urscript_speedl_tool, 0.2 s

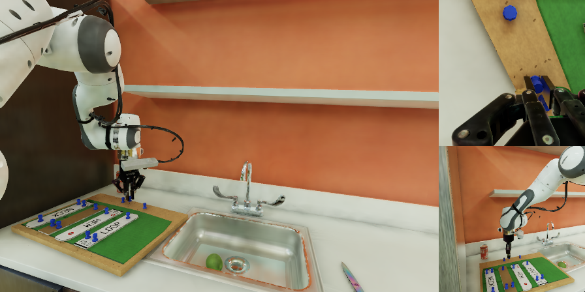R -359 371 855, 0 100 1, -69 1 -72, 12. Camera 532, 1 16 99, 100 -5 0

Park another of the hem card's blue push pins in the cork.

speedl(in_tool([-0.003, -0.002, 0.027, 0.00, 0.00, 0.00]), a=5)
rq_move(254)
